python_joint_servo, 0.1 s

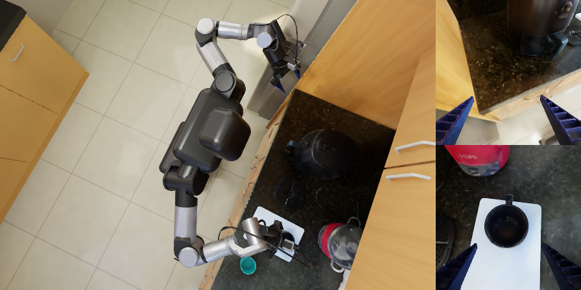R joints -43 -72 23 -116 -58 76 -48, 485 -292 117, 62 5 -79, 8 -100 0, 102. L joints 65 50 70 -130 125 52 137, 247 421 200, 77 -29 -57, -38 -93 -3, 103. Camera 129 -209 1353, -8 17 -98, 91 41 0
right.servo_j([-0.756, -1.260, 0.405, -2.021, -1.019, 1.328, -0.832])
right.gripper.move(0.102)
left.servo_j([1.135, 0.868, 1.224, -2.269, 2.183, 0.906, 2.383])
left.gripper.move(0.103)

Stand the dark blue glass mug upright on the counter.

right.servo_j([-0.783, -1.177, 0.466, -1.904, -0.958, 1.276, -0.880])
right.gripper.move(0.103)
